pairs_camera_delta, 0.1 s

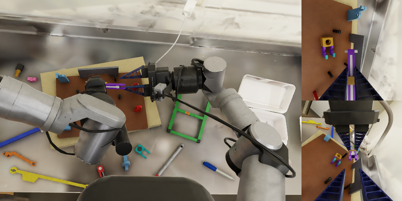R -87 -56 787, -100 9 2, -9 -90 -42, 33. L -168 -43 770, -27 -39 88, -8 -90 -42, 15. Camera 878, 14 -32 -94

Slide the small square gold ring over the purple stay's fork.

R: position x=+29 y=-5 z=+6 rotation rx=+3.7 ry=+0.7 rz=+0.1 grip=+1 | L: position x=+2 y=+4 z=+8 rotation rx=-7.2 ry=-1.7 rz=-1.0 grip=-15
